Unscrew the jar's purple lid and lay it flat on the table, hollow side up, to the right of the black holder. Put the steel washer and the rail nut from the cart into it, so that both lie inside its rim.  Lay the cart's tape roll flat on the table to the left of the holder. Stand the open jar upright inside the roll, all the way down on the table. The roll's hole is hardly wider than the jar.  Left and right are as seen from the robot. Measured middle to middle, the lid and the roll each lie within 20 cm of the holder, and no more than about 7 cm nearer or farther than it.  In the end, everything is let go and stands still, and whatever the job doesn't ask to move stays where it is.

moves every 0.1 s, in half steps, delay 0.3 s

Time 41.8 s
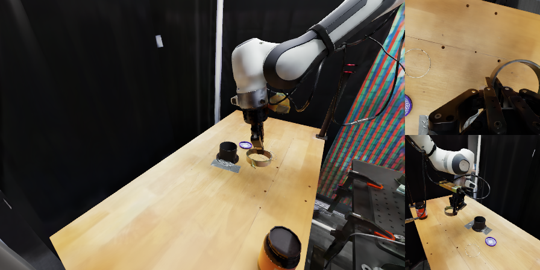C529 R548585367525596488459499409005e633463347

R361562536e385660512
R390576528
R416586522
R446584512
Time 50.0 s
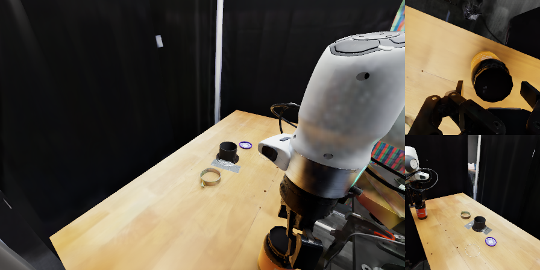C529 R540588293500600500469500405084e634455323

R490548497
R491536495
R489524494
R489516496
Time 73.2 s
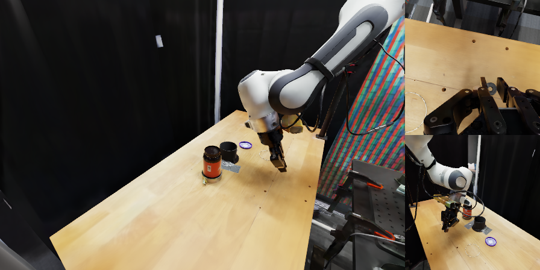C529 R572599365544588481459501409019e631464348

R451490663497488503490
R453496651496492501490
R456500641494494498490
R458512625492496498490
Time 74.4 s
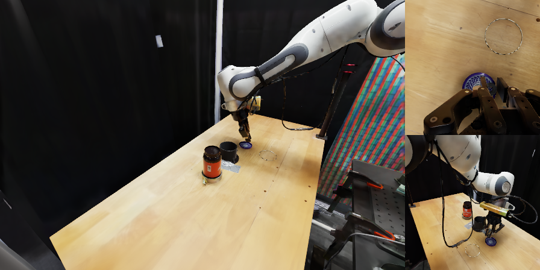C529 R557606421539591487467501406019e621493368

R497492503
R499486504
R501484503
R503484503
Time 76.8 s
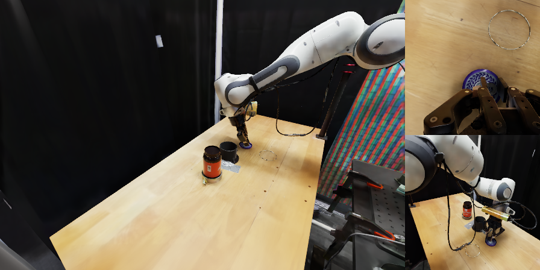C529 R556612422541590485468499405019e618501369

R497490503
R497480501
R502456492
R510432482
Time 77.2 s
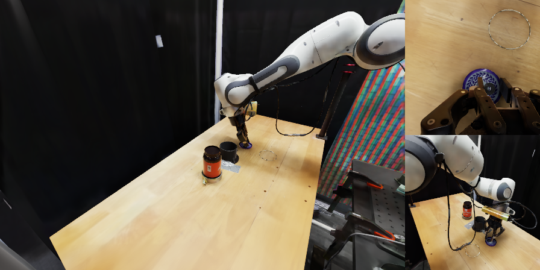C529 R556612422541590485468499405028e618501369

R532420445
R557414407
R585426363495502494500
R604440336495504490500
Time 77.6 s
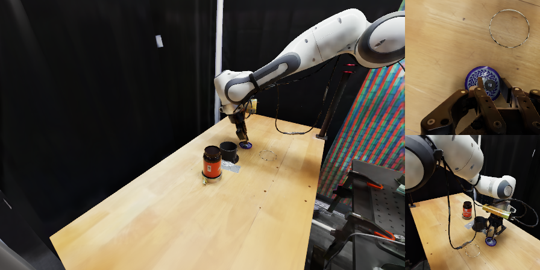C529 R555608423540591487468500405028e619498368

R620458320492506485500
R626470313491508481500
R628478314491510476500
R627482318491510474500
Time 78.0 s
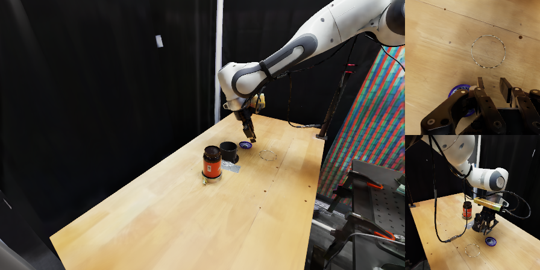C529 R561599409544589486470500405028e623484363

R625484321491510474500
R625484321492510472500
R627482322493510470500
R629482325493510468500
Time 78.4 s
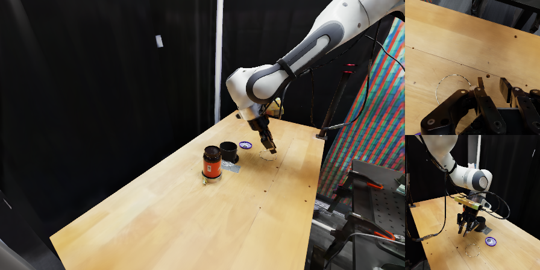C529 R576598385554582480468498405028e628473356

R628482326493510468500
R627484330493510468500
R625488336494510473500
R626492340495508475500
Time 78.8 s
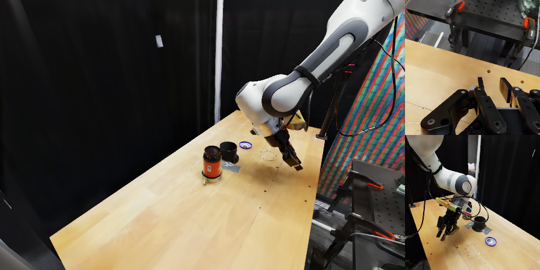C529 R590599361564572475466498406028e630467351

R619496355499506483500
R611502367501506490500
R599508386506506495500
R592510401506506500500
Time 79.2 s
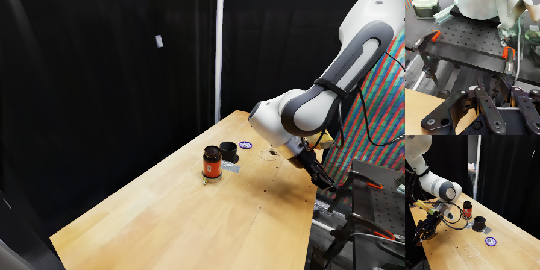C529 R605600338573561469463497407028e630465347

R581512423506506500500
R572512439508506502500
R558510455508506502500e519474466
R546506466508506502500
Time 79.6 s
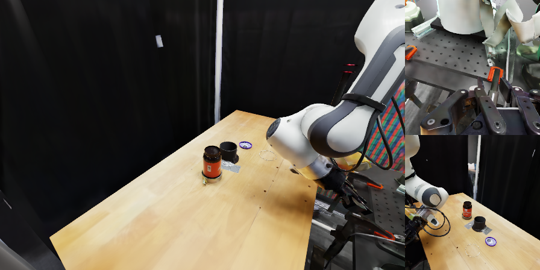C529 R617603321576557468463497407028e630463343

R534500479506506502500
R525494487506506502500
R519492493506506502500
R516490495506506502500
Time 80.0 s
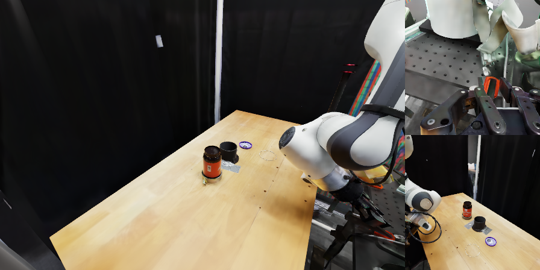C529 R624606315576557468463498407028e630462341

R517490493506504502500
R517490493506504502500
R516490495506504502500
R512492495
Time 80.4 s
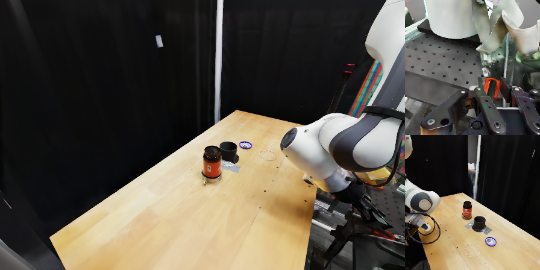C529 R624607315575557468463498407028e631461340

R507494498
hold
hold
R496502499
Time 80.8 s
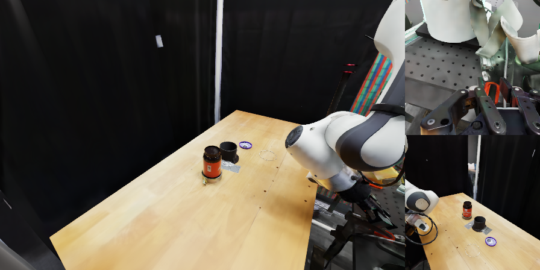C529 R626605314574559468461499408028e632459339

R497504497
R497504497
R497504497
R497504497
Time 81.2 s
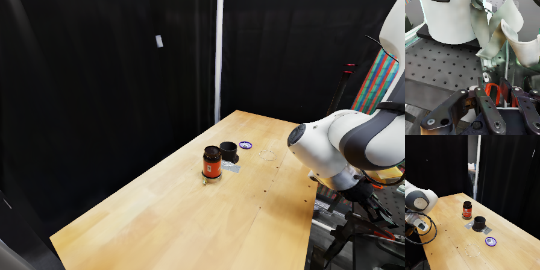C529 R627605314574559469461500408028e633458337

R497504497
R497504497
R497504497
R496502499
R496502499
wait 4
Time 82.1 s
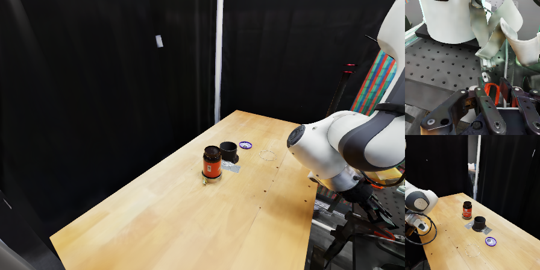C529 R626605314574559468461500408028e633459338

hold
R501498503
R510500501
R517502499
R531512495501504503500
R545520491503508505500
R550526488503508505500
R552528489503508505500
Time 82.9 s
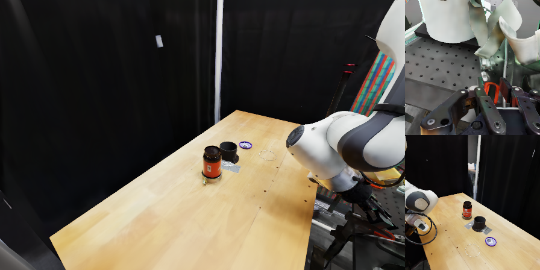C529 R626606314574559468461500408028e633459338

R543528490503506503500
R537526491
R529524494
R524524497
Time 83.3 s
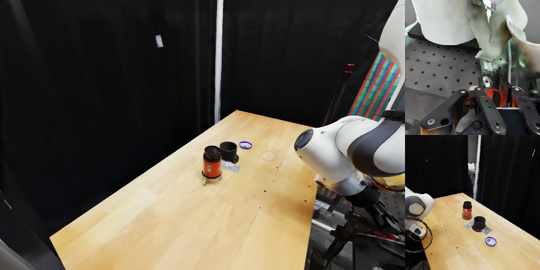C529 R632609312573560467458500409028e633459339

R519520500
R516518501
R515512505
R513510506
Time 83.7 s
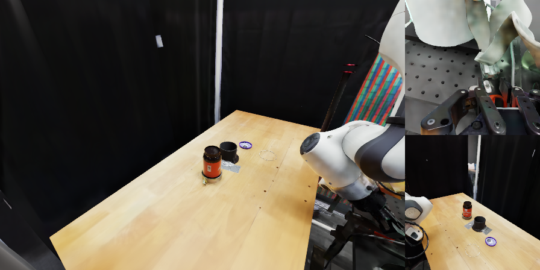C529 R635612310572561466457500410028e632460340

R512506508
R512506508
R512508508
R512512510
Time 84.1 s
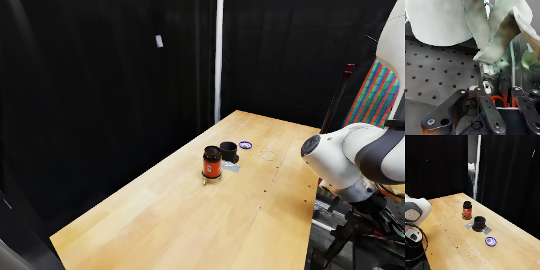C529 R635613309572560465456500410028e631461341

R510512509
R508514509
R508514509
R508514509
R506512508
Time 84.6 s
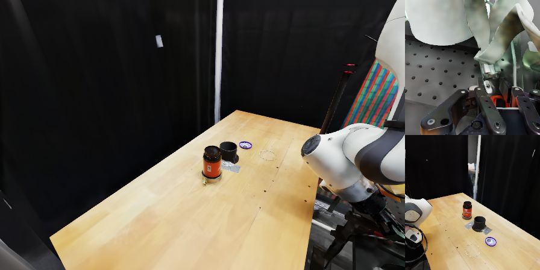C529 R636614310571561464455500411028e631461341

R506510508
R505508510502494501500
R505506510502494501500
R503506509
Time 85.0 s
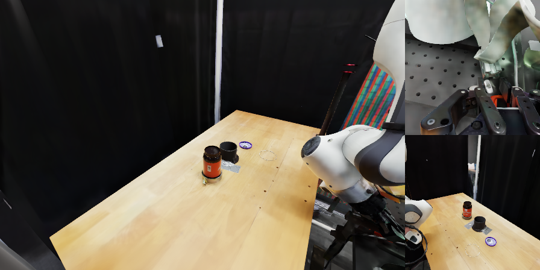C529 R636615309571561464455499411028e630462342

R503506509
R502504507
R502504507
R502504507
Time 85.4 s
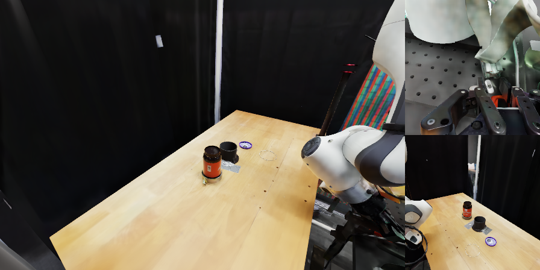C529 R636616310571561465456500410028e630462342

R502504507
R502504507499498502472
R502504507499498502472
R501504504499500502475
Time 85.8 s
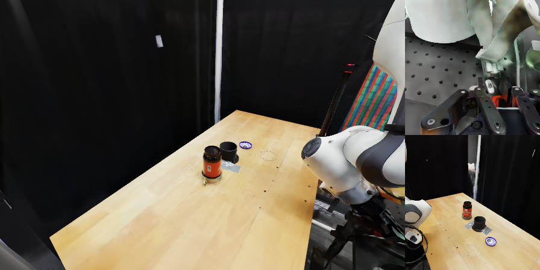C529 R636616310572561466457500410028e630462342

R501504504501500503484
R501504504501500503490
R501504504501500503490
R501504504501500503490
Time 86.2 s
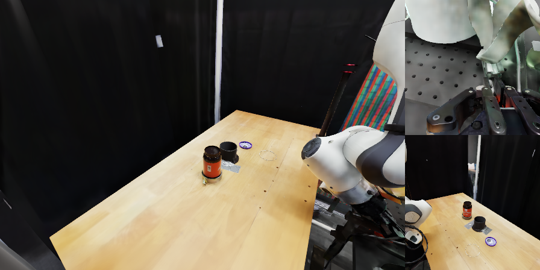C529 R636615310572561466457500410011e630462342

R501504504
R501504504
R501504504
R501504504
R501504504
R501504504
R501504504
R501504504
R501504504
R501504504
R501504504
R501504504
R496498507
R493490510
R482474517
R471460525
R456438539
R445422550
R426412569
R419404584
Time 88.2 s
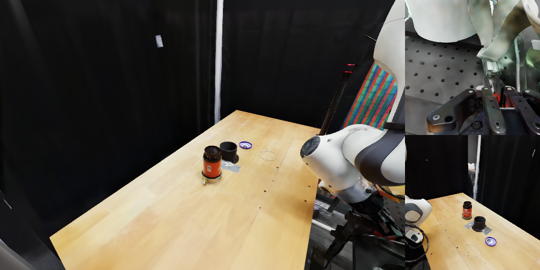C529 R635614311572561466457501410010e631461341

R415402603496504501490
R414404620497508501490
R411412636502516507490
R411420644505524510490
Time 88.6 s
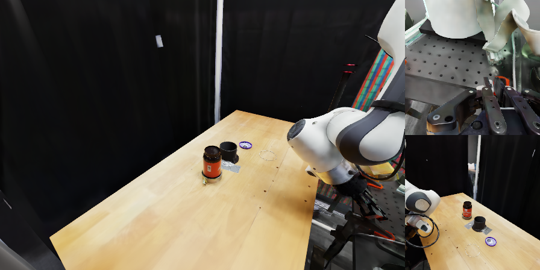C529 R624605321571563468457502410010e635458339

R411428648508532513490
R413434649512538516490
R413442649514540517490
R410448646514542517490
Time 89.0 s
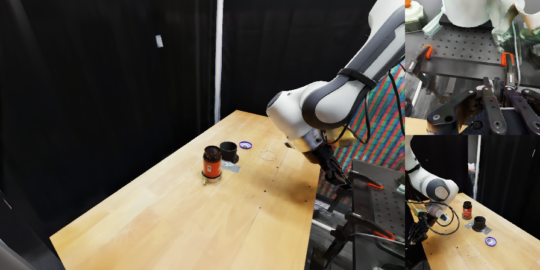C529 R610596340564568464448504415010e639456340

R406456640514546517490
R400466636512548516490
R394480637511548518490
R391490640510548520490
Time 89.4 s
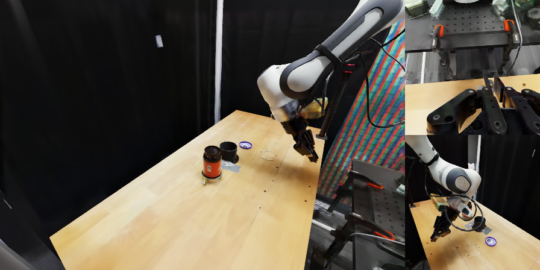C529 R597589365549578462432506427010e641457345

R386502642510546522490
R383510644508546521490
R387520640505536518490
R390526637502530515490
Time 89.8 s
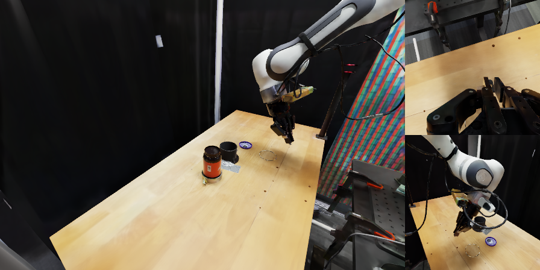C529 R584586388533586461417507444010e640461351

R395536626499520510490
R401542616496512507490
R416552593491508503490
R429560578491504501490
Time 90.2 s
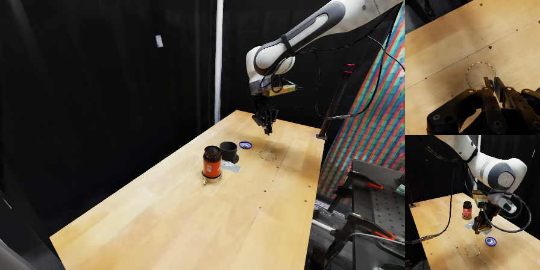C529 R571588409520591464409504459010e636470361

R449566555492502500490
R463570537492500500490
R477560520494498498490
R486550512
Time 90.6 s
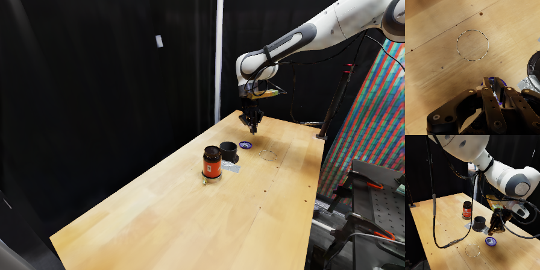C529 R561597423515592463407501463010e629486370

R492532506
R494518505
R494504505
R496494505
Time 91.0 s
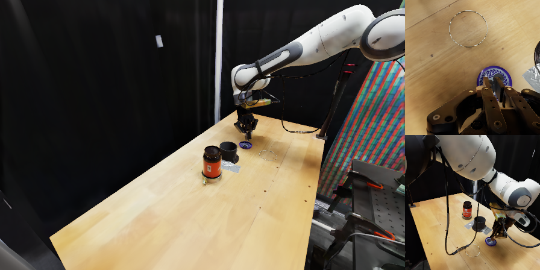C529 R558608426516591462407501464010e625497374

R497490503
R497490501
R498490499
R500490500
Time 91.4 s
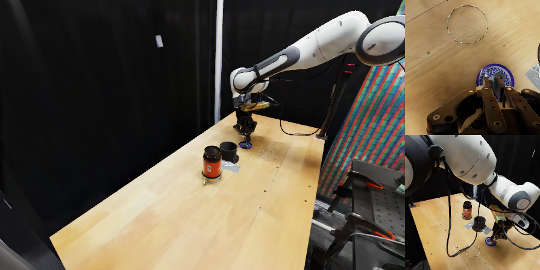C529 R557610427516591462407501463010e624500375

R501492498
R501494498
hold
hold
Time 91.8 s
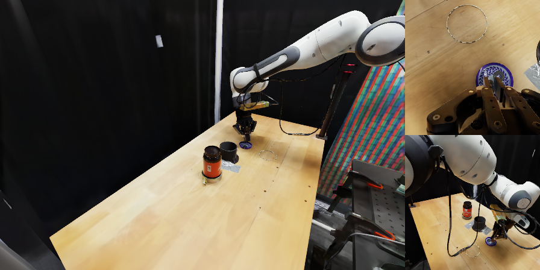C529 R557610427516591462407501463010e624501375

hold
hold
hold
hold
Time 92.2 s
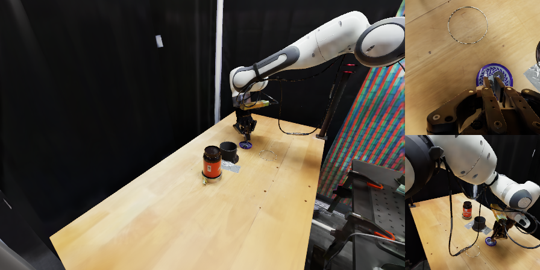C529 R557609427517591461407501463010e624501375

hold
R500506500
R500512500
R500518500
R500520500
R499516502
R497510503
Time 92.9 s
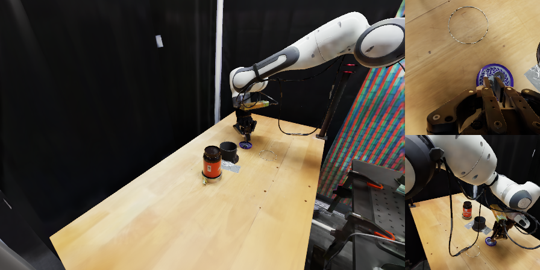C529 R557610427517590461407501462010e624502375

R496506505501502503514
R496502507501502503509
R496502507501502503509
R496502505
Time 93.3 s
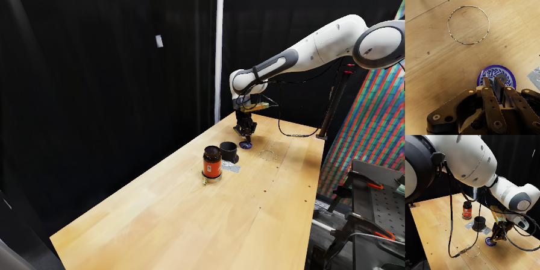C529 R558612426517590460407501462010e624503375

R497494503
R497486503
R497464501501502503505
R497442501499502502505
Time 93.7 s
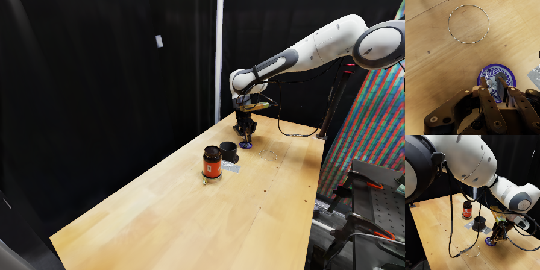C529 R558612427517590460407501462019e624503375

R501418498499502502518
R502402492497502501514
R506404489498502499521
R509412486496502499513
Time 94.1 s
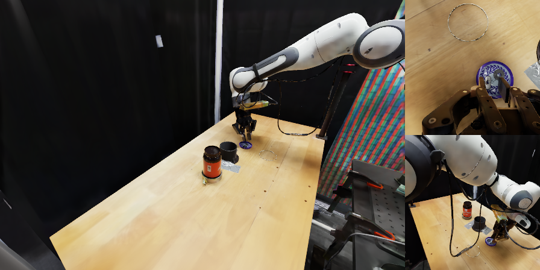C529 R557609428516591461407501462025e624502375

R509434484496502499513
R508452482496502499507
R508470482
R508480482494504498500
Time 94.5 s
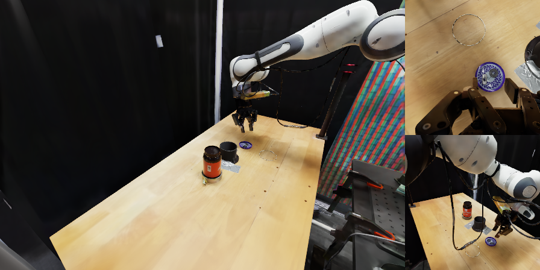C529 R556597429516591463408500462046e625497374

R508484482494504498500
R507484483494504498500
R507484485
R505486485
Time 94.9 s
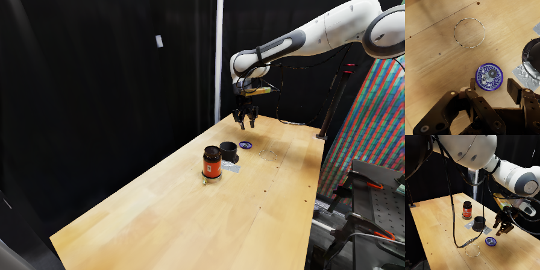C529 R556594429516591462408501462050e625495373

R504486487
R503488490
R504492493
R504498495
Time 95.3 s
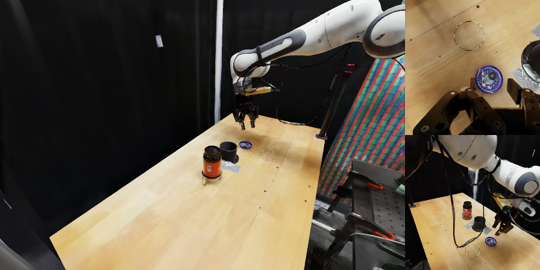C529 R557593428516591461407500462050e626495373

R504502495
R504504495
R501502496
hold
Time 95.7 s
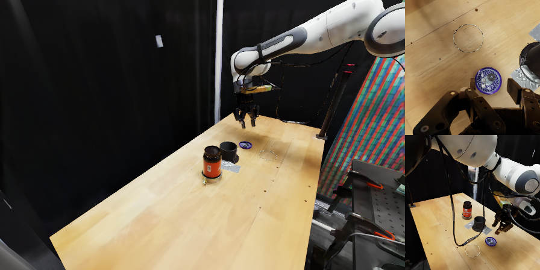C529 R557592428516590460407500463050e626494373

hold
R499500504
R498502506
R496504505
